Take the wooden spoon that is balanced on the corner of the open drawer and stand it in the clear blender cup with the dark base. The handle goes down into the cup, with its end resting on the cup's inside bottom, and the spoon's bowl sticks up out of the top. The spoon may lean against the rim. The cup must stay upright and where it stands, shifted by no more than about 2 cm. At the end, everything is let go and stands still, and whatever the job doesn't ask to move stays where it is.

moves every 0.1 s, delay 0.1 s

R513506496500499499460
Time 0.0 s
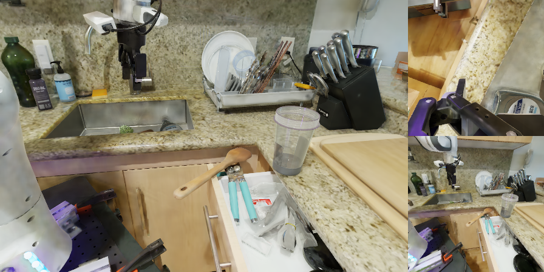C528 R448550414484599506445486582088e406443311

R525512492500497498460
R538518488499496497461
R547521486499495496472
R550523486500494496482
R539518490500495497492
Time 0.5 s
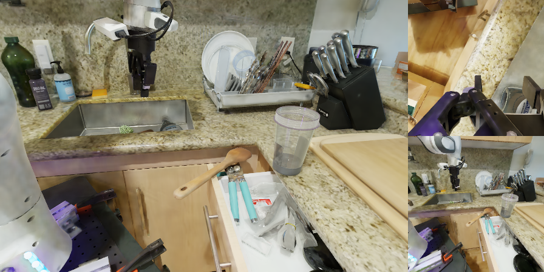C528 R457554410486599504442488581050e409442313

R538518490500495497500
R540518490500495496500
R545519489500494495500
R538516491500495496500
R539516490500495496500
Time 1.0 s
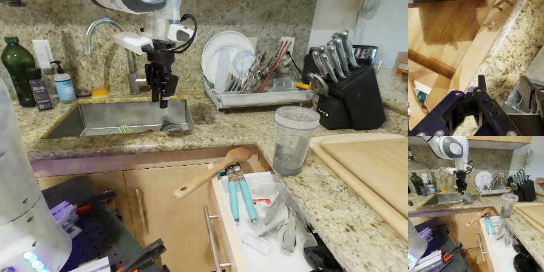C528 R470561406488599503438490578046e414441318

R542517491500494496500
R547518490500494495500
R539514492499495496500
R541515492499495497500
R543516493499494496500
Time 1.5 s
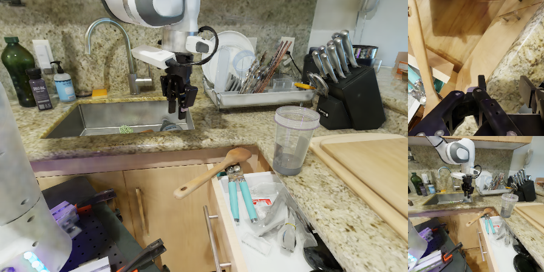C528 R483567402492600502434493575046e420441323

R548518491500494496500
R541515493500495496500
R542516492499495497500
R542515492499494496500
R542515493499494496500
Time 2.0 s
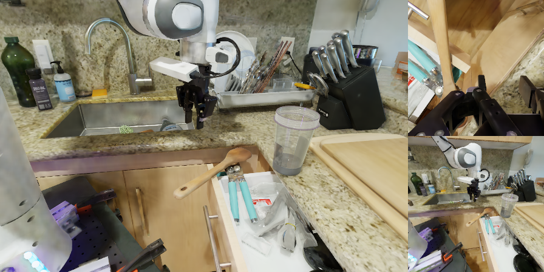C528 R496573398495600501430496571046e427442329

R539514493500495496500
R531511495500496497500
R527508496500496497500
R524506497500496497500
R522505497500497497500
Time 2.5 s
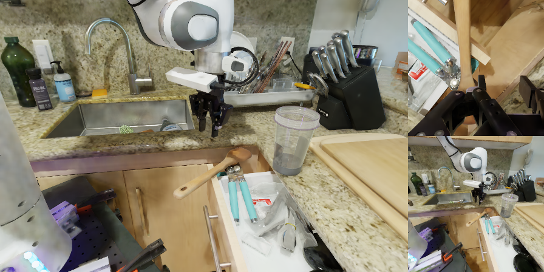C528 R505578395497600500427498568046e433444333

R521504497500497497500
R519504497500497498500
R519504497500497498500
R519504497500497498500
R519504497500497497500
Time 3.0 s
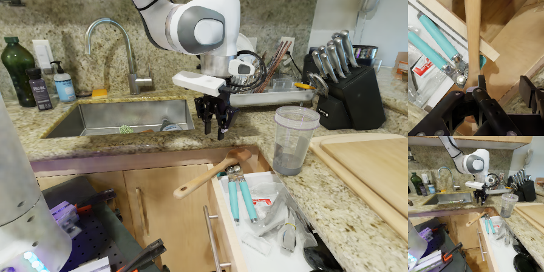C528 R509580394498600500426498567046e436445334

R516502498500498497500
R513501498500498498500
R510500499
R510499499
R509499499
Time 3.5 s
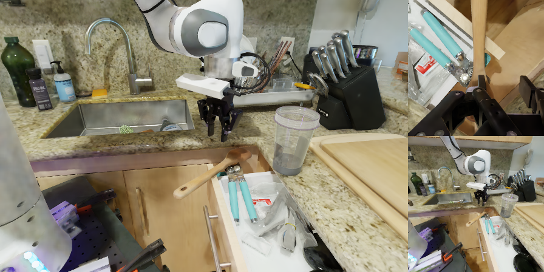C528 R511581394498600500425499566046e437445335

R509499499
R508499499
R506500499
R503500500
hold
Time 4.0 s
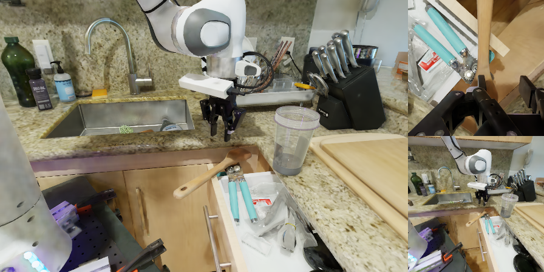C528 R513580394499600500424499565046e438445335

hold
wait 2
R502514495
R504528490
R504531488
R502535488
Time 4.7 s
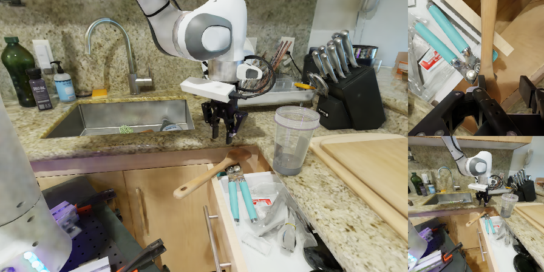C528 R515584393500600500424500565046e440446337

R500533491
R499529493
R498525494
R498521495
R498516495
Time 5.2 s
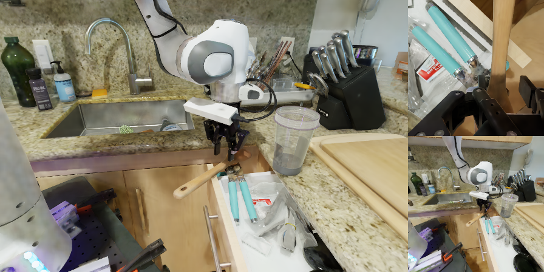C528 R516595390500600499424500565046e446450341

R497512496
R497509497
R497509498
R496509499
R496510499
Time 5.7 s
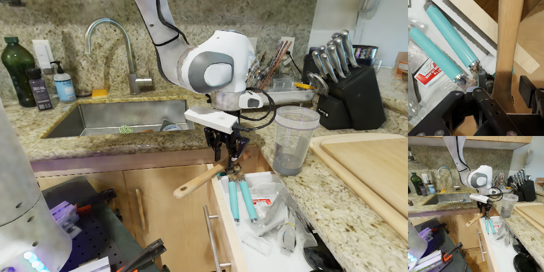C528 R517600389500600499424501565046e449451343

R496508499
R496505499
R496503499
R497501500
R497500500
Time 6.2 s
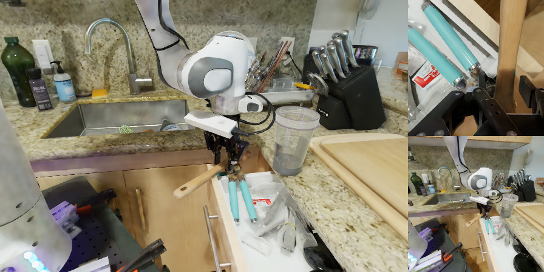C528 R517602389500600499424501565046e451452344

R497500500
R497500499
R497500499
R497499499
R498499500
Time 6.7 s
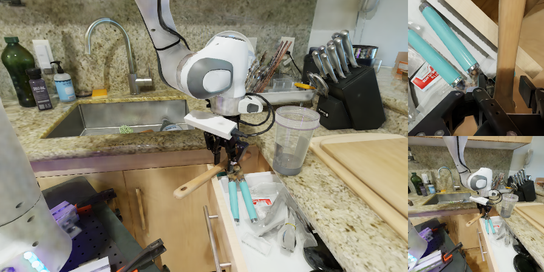C528 R516602389500600500424500565046e451452344

R499498500
R499498500
R499498500
R499498500
R499498500
R499498500
R499498500
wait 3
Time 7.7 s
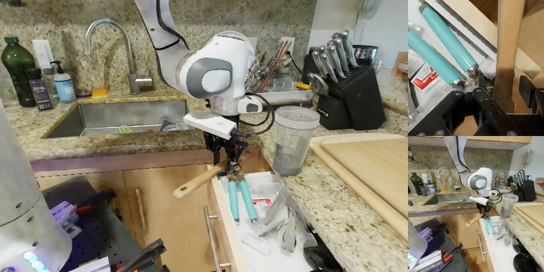C528 R516602389500600500424500565046e450452344

hold
hold
hold
R500501500500500500460
R500500500500500500460
R500500500500500500460
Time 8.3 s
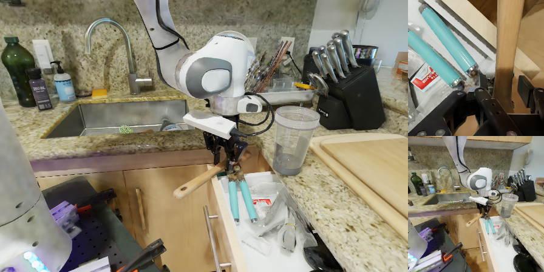C528 R516602389500600500424500565037e450452344

R500500500500500500467
R500500500500500500477
R500500500500500500477
R500500500500500500477
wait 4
R496497496500501500490
R492493491500503500490
R490481489500505499490
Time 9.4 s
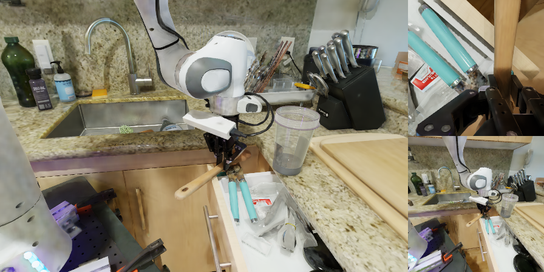C528 R515602389499600500424499565022e449451343

R490470487500508499490
R492449489501513495490
R493432490501517493490
R494421492502520490490
R494415493502521487490
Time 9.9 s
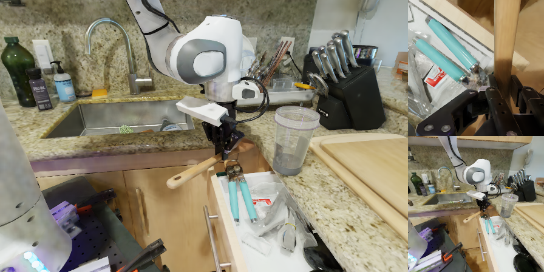C528 R515589387505600503433501574022e440446336

R494415494502522486490
R494417494502522486490
R496421496503523486490
R500424497503523485490
R506430497502524484490
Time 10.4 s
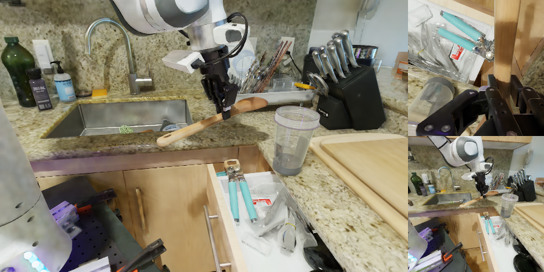C528 R515558388524597506455506589022e418441320

R510434497502524484490
R515439499502524484490
R520441502502524485490
R525445505502525485490
R529448507502525485490
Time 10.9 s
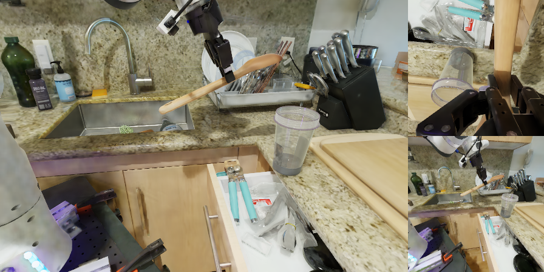C528 R518535389544590502482506598022e404443314

R531450509502525484490
R533452510503525484490
R531456510503523486490
R530461510503521487490
R524474508501515492490
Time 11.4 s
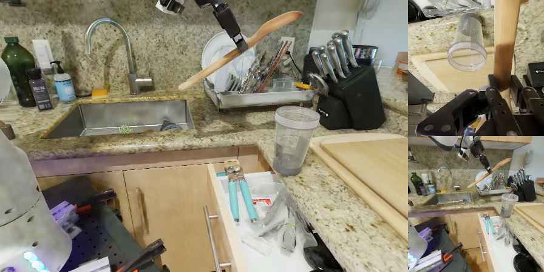C528 R526518392559580493510502599022e400443319

R519484506500510495490
R515492504500506498490
R512494503500504499490
R511495502499504499490
R510494503499503499490
